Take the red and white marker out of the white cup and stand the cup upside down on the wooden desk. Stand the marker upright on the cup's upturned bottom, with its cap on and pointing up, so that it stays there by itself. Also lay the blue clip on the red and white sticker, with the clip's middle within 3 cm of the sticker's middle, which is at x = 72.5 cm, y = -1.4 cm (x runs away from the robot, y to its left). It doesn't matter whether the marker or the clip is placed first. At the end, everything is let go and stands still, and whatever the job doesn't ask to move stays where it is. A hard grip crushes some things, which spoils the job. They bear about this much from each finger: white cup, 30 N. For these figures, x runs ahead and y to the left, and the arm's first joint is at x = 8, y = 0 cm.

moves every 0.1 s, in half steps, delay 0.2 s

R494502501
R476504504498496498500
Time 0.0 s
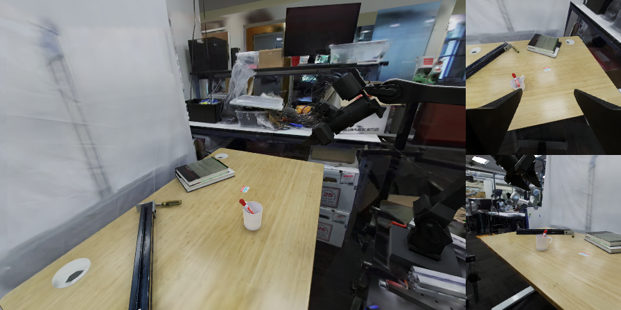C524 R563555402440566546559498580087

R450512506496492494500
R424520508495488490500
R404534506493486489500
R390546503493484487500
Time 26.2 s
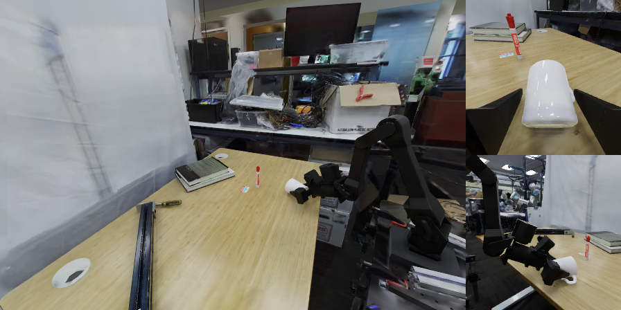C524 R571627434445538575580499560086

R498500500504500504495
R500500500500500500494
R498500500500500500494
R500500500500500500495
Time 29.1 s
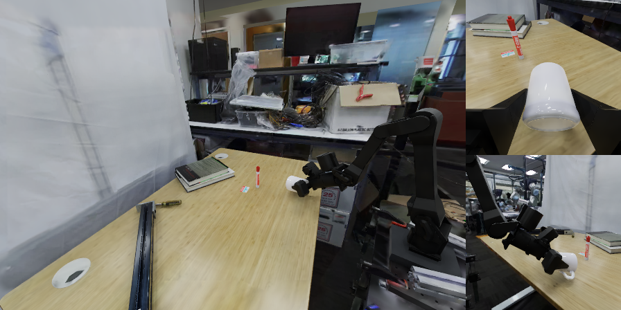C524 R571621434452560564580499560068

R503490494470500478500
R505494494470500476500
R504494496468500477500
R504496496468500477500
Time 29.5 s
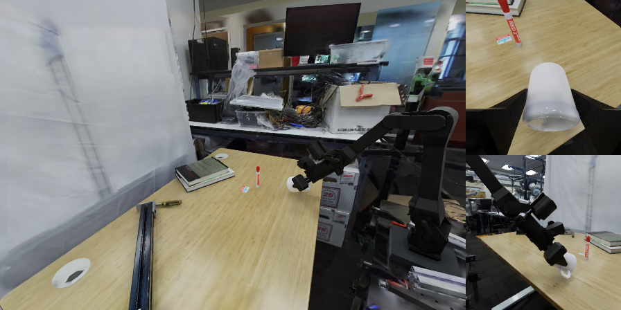C524 R572619432464579549580499561068

R503500494468500479500
R505502492468500477500
R505506492468500477500
R505504494468500477500
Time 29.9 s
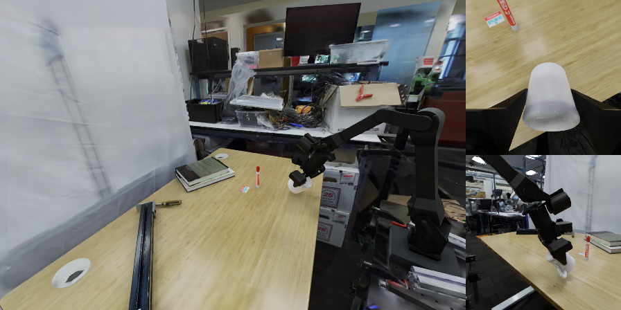C524 R573619431478593529580500561068

R505508494468500477500
R503508494470500476500
R503510492468500477500
R503508492468500477500
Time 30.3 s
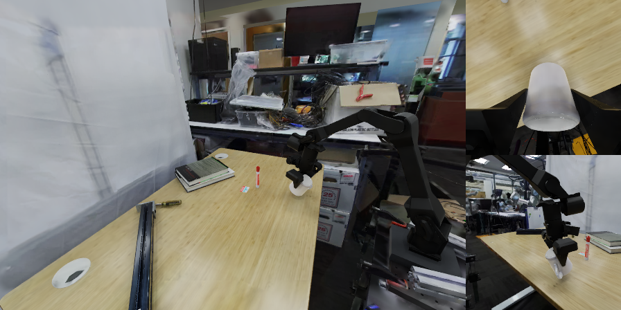C524 R574620430494600508579500561068

R505506494470502476500
R505508494470500476500
R504514496472500480500
R502518498479500486500
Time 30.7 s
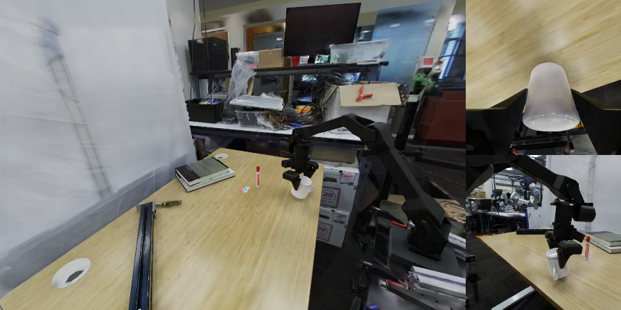C524 R574622429510599486579500561068

R502518498485500489500
R500516498489500493500
R500508500496500496518
R500502500500500500518
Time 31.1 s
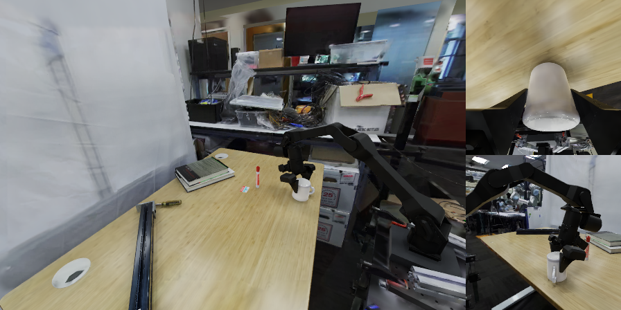C524 R575626429518595475580501561068

R502500500500500500511
hold
hold
hold
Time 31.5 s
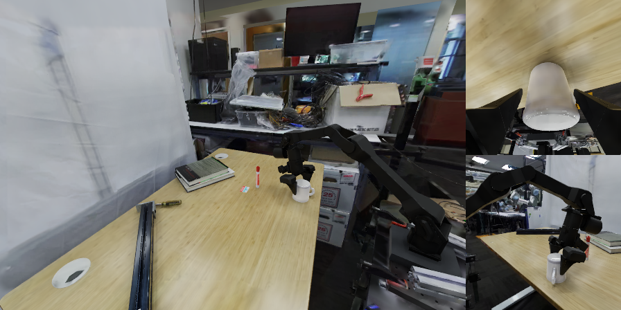C524 R575626429519595475579501561086

hold
R498480500506500505500
R498462502513500509500
R497440506519500514500
R493430511526500518500
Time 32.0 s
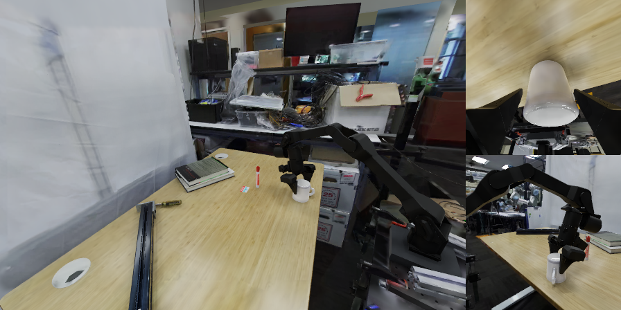C524 R575622429516596478579501561086

R489426513528500520500
R489428515526500520500
R489436517524500518495
R489444513521500516495
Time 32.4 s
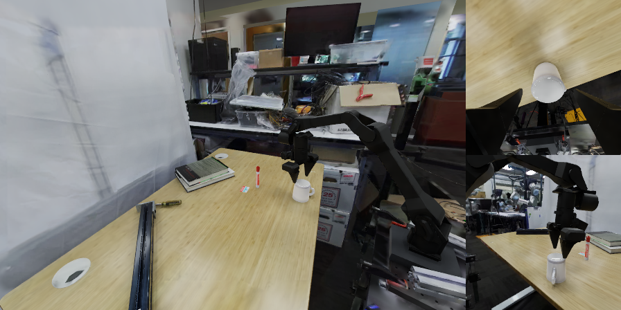C524 R573608431503600496579500561086

R495468508511500509494
R498490502502500502494
R500502500500500500494
R502502500500500500494
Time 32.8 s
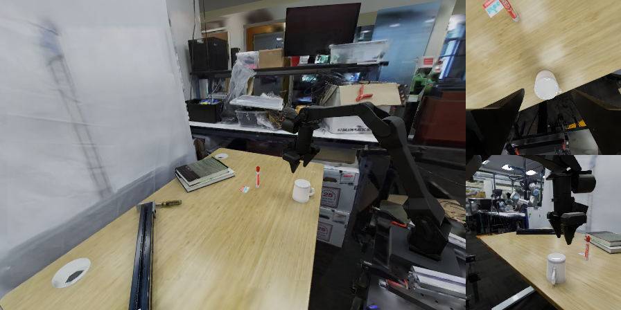C524 R571601433496600504579500561069

R500500500500502500494
R500500500500500500494
R500500500500500500494
R500500500500500500494
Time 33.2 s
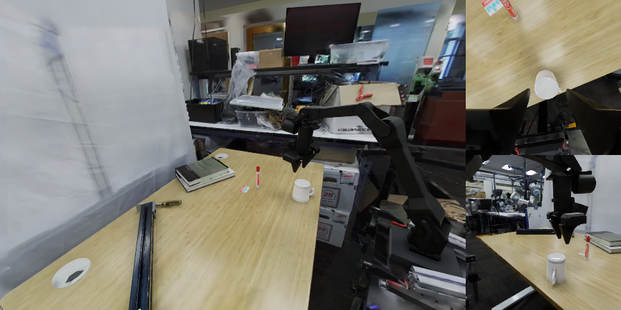C524 R571601433496600504579500561066

R500498500500500500496
R500500500500500500494
hold
R500502500500500500505
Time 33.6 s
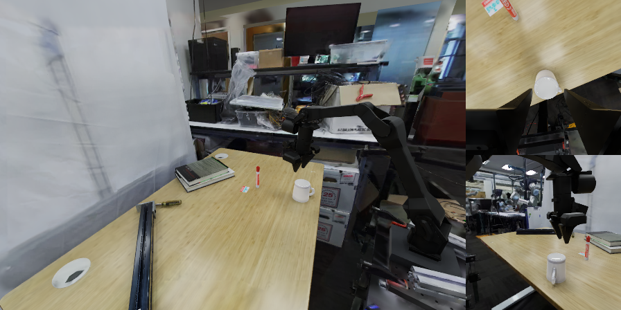C524 R571601433496600504579500561044

hold
hold
hold
hold
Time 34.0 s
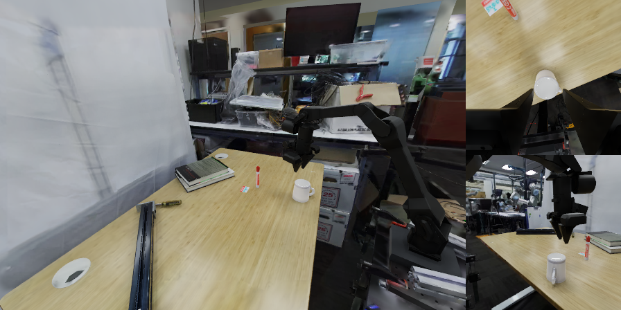C524 R571601433496600505579500561048

R498500502
R493502509504500504500
R481508516509498507500
R470516523513498509500
R460518527517496513500
R454518530521496514500
R449518533524496518500
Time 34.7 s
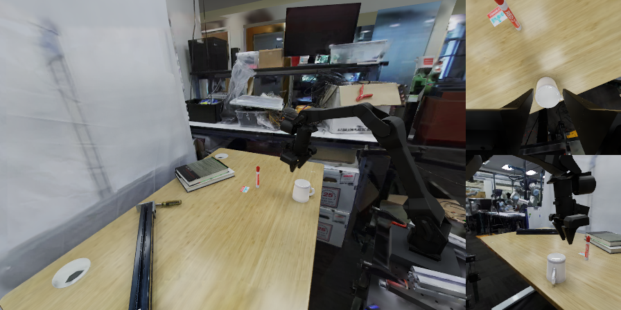C524 R567603436491599511579500562048

R443516533524496520500
R441512533526494520500
R438508531528494522500
R440504527528494524500
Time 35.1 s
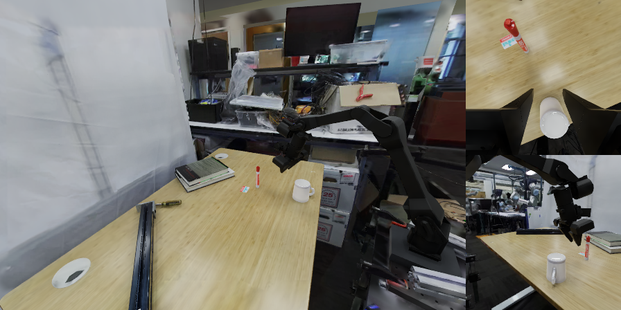C524 R555607444476593528576500565048

R442500523526494524500
R444492521526494524500
R447490517526494524500
R453488510524494522500
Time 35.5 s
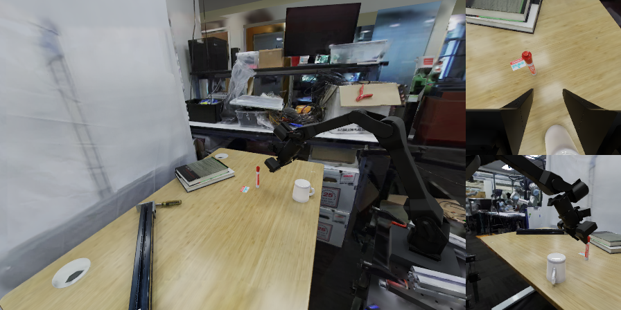C524 R543607449461581544574499568048

R458486506522494520500
R464484503522496518500
R470486501517496517500
R476486500513496513500
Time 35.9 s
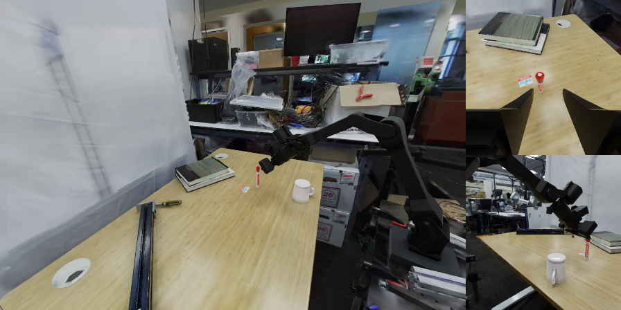C524 R535605450448566554571499570048

R484488499511496509500
R492494499506498505500
R496498496
hold
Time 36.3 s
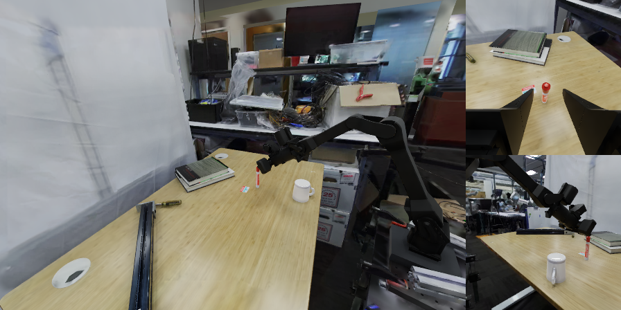C524 R531603450442558558570498572048

hold
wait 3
R498512502
R494522504
R493526507500500500495
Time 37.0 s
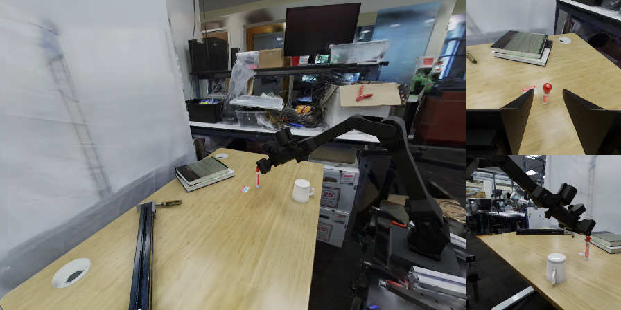C524 R531603450442558558570498572048

R495526506500500500495
R493520509500500502492
R493524509
R491524509500500500494
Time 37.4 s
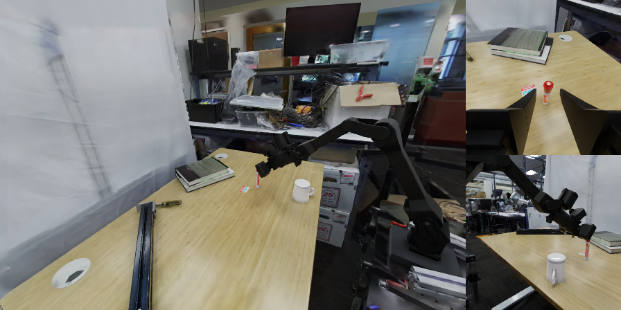C524 R530608451442558558570498572043

R491522511
R491520511
R491520511
R493518509
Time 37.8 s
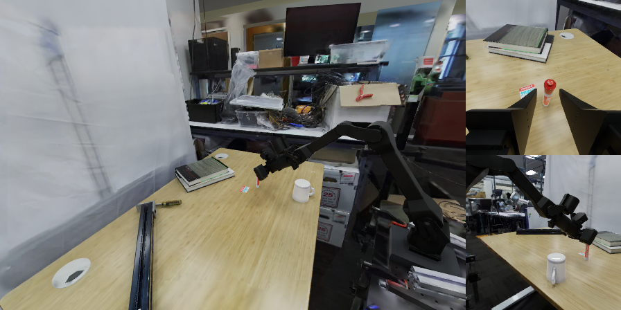C524 R528613453442558558570498572036

R493514509
R494508503500500500495
R498502502500500500495
R500500500500500500490
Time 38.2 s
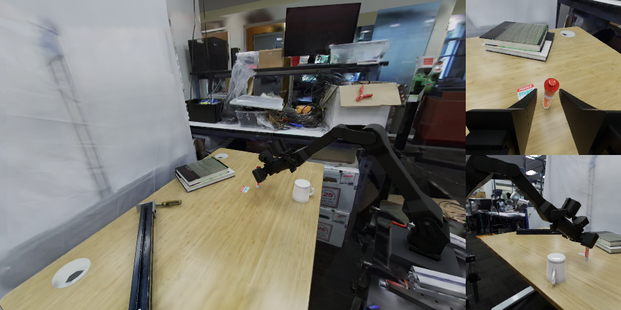C524 R527616454442558558570498572033

R500498500500500500490
R500500500500500500490
R500500502500502500491
R500500500500500500495
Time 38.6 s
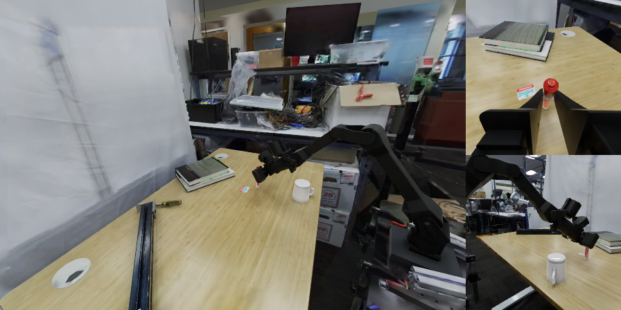C524 R527616454442558557570498572018

R500498500500500500493
R500502500498500500495
R500500500500500500495
R504480498500500500505
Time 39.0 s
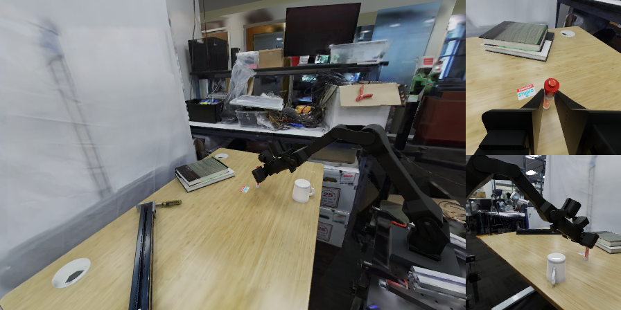C524 R527616454442558558570498572014

R507464491
R513436487
R517420485
R519412484
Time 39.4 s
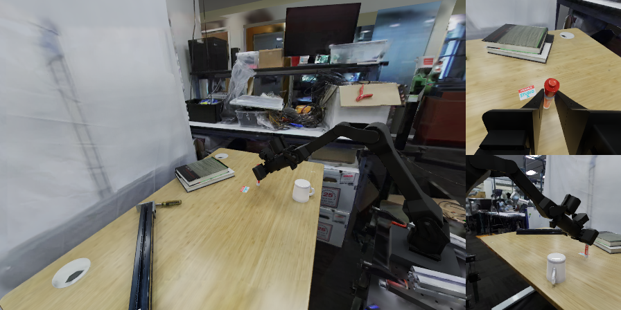C524 R528609453442558558570498572014

R517410483
R515424485
R511436487
R507466493
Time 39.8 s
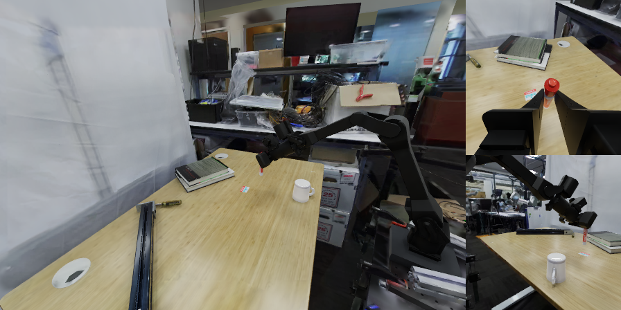C524 R531592450442558558570498572014

R502488496
hold
hold
hold
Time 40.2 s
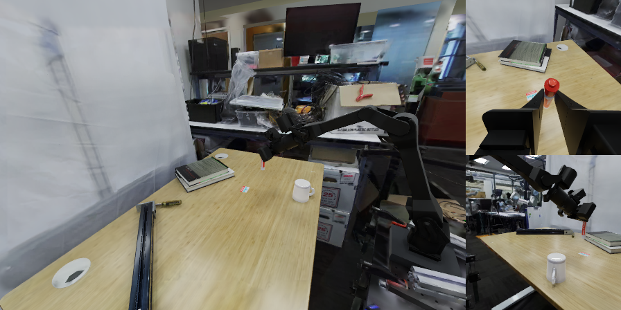C524 R532588449442558558570498572014

hold
R506498499
R523496492500502500500
R551494486500506500500
R574498476500508500500
R587502466500510500500
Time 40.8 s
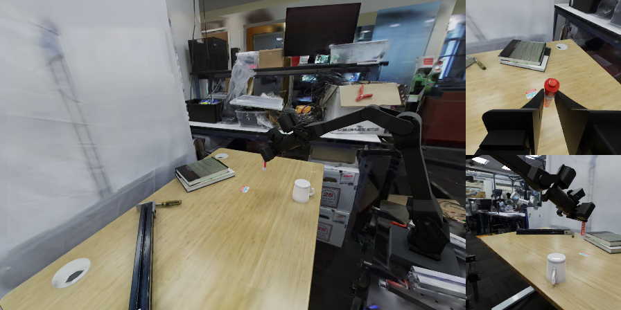C524 R536587447443558558571499571014

R597506460500510500500
R600512453500510500500
R600518451500510500500
R592524450500510500500
